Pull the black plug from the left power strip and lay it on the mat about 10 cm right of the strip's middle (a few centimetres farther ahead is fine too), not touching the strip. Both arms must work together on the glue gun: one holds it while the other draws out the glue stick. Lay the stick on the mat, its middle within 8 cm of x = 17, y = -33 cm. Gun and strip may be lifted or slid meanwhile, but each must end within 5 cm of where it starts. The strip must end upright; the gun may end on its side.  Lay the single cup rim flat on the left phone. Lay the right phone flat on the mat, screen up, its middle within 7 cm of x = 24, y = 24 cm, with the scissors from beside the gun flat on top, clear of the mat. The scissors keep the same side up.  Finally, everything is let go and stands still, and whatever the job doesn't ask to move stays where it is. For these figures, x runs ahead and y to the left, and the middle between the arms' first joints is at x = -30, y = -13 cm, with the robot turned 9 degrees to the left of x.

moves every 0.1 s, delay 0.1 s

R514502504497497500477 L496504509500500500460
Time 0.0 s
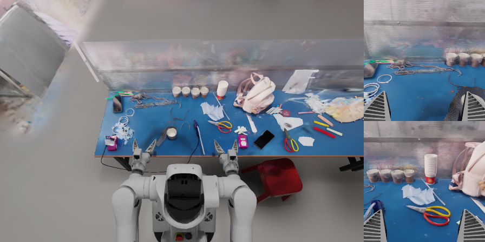C562 R565782364502537593600498499119e545733206 L438781366503536593600497497119e434730204

R528504509494494500476 L492508518500500501460
R532502514493493501490 L492510523500500500460
R517498511496496501500 L496506516500500500460
R517498512497496500500e532532523 L496506516500500500460
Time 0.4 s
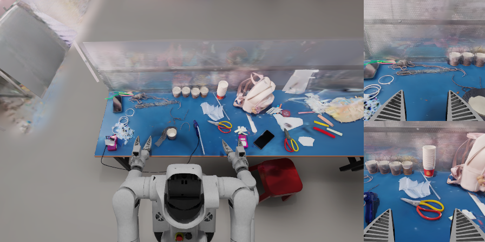C562 R576784366496545589600499506094e552744212 L435783372502536593600498498056e433738208

R526501511495494501500e549535531 L493509519500500500476
R532504513493492500500 L491510523500500500492
R518501511496495500500 L496506516
R519501511496496500500 L495506517
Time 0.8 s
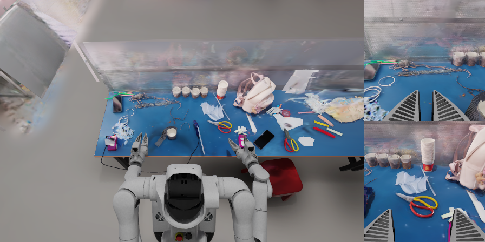C562 R587785370489551585599500513094e569755222 L432786379502536593600499498020e431747214

R527504510494495501500 L493509520499500500500
R532504512493495500500 L492510523
R531505513494498500500 L491510526500499501500
R532507513494500500500 L489511528
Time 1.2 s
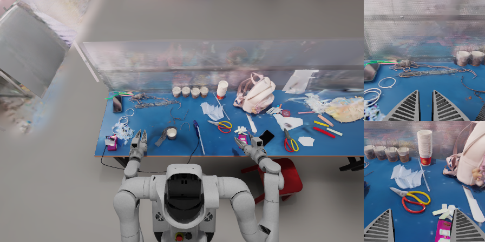C562 R598787373484558580598501518094e584759233 L429790386501537593600500499020e429755222

R526506510496500501500 L491509524e489517524
R527507509496503501500 L489510525499499501500e488517527
R531510509496506500500e516498516 L487513529
R522506507497505500500e512497510 L490509522
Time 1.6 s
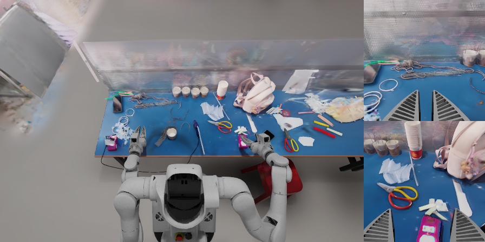C562 R609791377486563576599503515094e593759242 L425794396500538593600501500020e426763232

R519509505498508500500 L491509523499499500500
R523514505498513500500 L489513527498498500500
R515511503499510501500 L491509522
R514510504500511501500e491509507 L490509523498498500500
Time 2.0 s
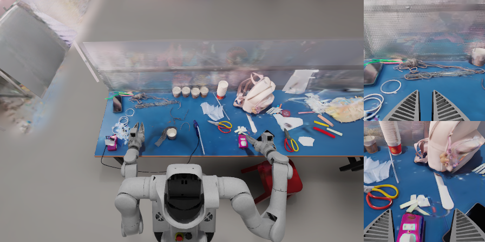C562 R620796379498566575600503500094e593762247 L420799406498539592600501502020e423769245

R518515505499515500500e485514511 L487513527496497500500
R513512502499511500500 L490509521497498500500
R512510504500511501500 L490508522497497500500
R518514504500515500500 L486514526496496499500
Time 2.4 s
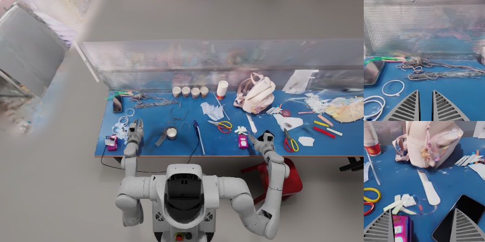C562 R626800380511567574599502484094e589766250 L417803414495543590600501505020e422772254

R512510504500511501500e488510511 L490510521497497499500
R515509505500512501500e490508512 L488509522496496500500
R522514505499516499500 L485514526494495500500
R513511505500511500500 L489509521496496499500
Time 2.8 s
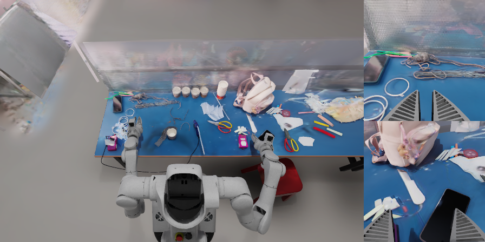C562 R634806381525567570594501466094e583771256 L412808422491548587599500511020e422775266

R513511505501511501500e487508513 L488508521496496499500
R522516503500516500500e485508517 L485514525494494499500
R513511505500512501500 L488510521495495499500
R512509506500511501500 L491508520496496499500
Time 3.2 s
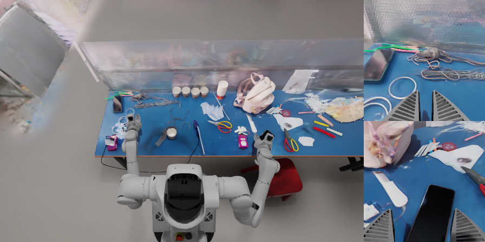C562 R641811381538568563586500449094e576775263 L406813431486554583599500517020e423776280

R514511505500512500500e492504514 L489511520495496499500
R514512504500512500500e495503511 L490510520495496499500
R509505504501507500500 L494504513497497499500
R506504504501505500500 L495504510498497499500
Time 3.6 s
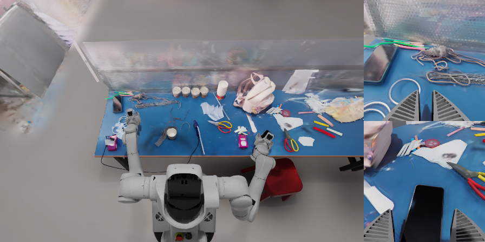C562 R647815382547568556577499436094e572777268 L403816438482559579597499522020e423776291

R507506503500506500500 L494507509497497500500
R508506502500506500500 L493507509497498500500
R506503503500505500500e500501507 L495504508498498500500
R506503502500504500500e501500505 L495503506
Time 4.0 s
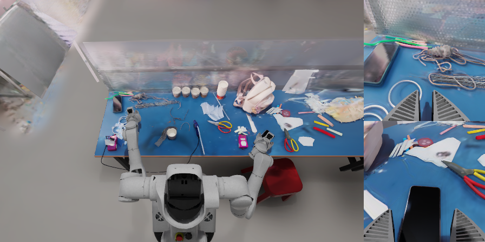C562 R649818383551568552572499431094e570778272 L401818442480562576597499525020e424775297

R504502504500503500500 L496504505498499500500
R504502503500503500500 L496504505
R504502502500503500500 L495502505498498500500
R504502501501503500500 L494502504
